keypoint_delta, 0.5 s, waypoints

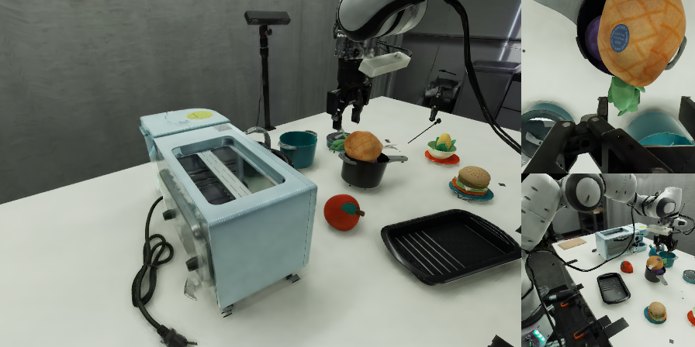R 225 287 726, 3 100 0, -81 2 -58, 66. Camera 445, -1 52 86, 100 2 0

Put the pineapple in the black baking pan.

R504568508494502500495498499
